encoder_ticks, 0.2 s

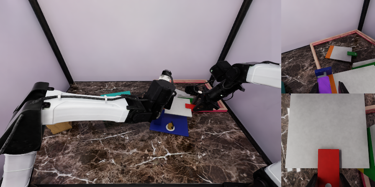R joints 15 91 72 -56 -28 -63, 311 -255 154, 12 51 -85, 98 -22 1, 28. L joints -68 123 98 2 -43 -12, 337 -100 228, 89 -35 -30, -38 -92 -5, 26. Camera -89 1 581, 76 1 -65, 0 -100 -1
2224,3086,2862,1412,1727,1333,28,1279,3442,3161,2068,1555,1907,26

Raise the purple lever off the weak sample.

2184,3070,2840,1394,1707,1293,0,1282,3421,3123,2099,1570,1890,45
